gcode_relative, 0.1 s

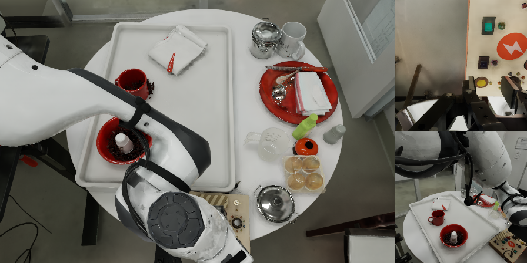R 706 -395 75, 27 -3 -96, 12 99 0, 34. Camera 643 -440 741, 2 45 -89, 100 -7 -1

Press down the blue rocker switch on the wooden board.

G91 G1 X0.0 Y-0.2 Z0.4 A0.0 B0.0 C0.0 S33.7
